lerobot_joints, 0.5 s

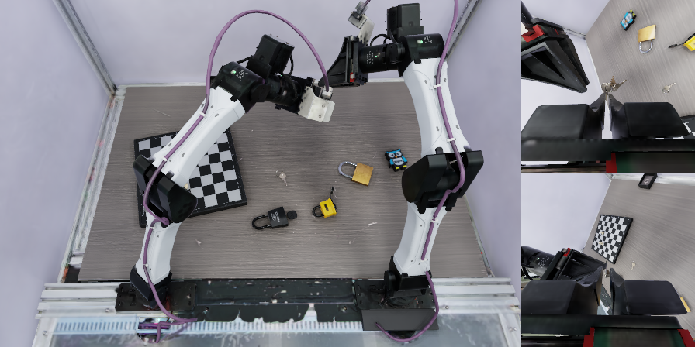R joints 4 115 130 -63 -54 9, 429 -127 337, 32 84 -44, 46 -54 -70, 15. L joints -41 122 137 -56 24 77, 400 -88 310, 25 -76 -60, -67 31 -67, 5. Camera -172 12 953, 49 2 -87, 0 -100 -3
{"right_j1.pos": 4.5, "right_j2.pos": 115.3, "right_j3.pos": 129.8, "right_j4.pos": -62.8, "right_j5.pos": -54.1, "right_j6.pos": 8.9, "right_grip.pos": 18, "left_j1.pos": -41.2, "left_j2.pos": 121.9, "left_j3.pos": 137.2, "left_j4.pos": -56.3, "left_j5.pos": 24.5, "left_j6.pos": 77.1, "left_grip.pos": 6}

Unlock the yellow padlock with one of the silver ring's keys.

{"right_j1.pos": 4.4, "right_j2.pos": 114.1, "right_j3.pos": 127.7, "right_j4.pos": -61.8, "right_j5.pos": -54.6, "right_j6.pos": 8.6, "right_grip.pos": 17, "left_j1.pos": -41.3, "left_j2.pos": 122.2, "left_j3.pos": 137.3, "left_j4.pos": -56.1, "left_j5.pos": 24.0, "left_j6.pos": 76.8, "left_grip.pos": 0}
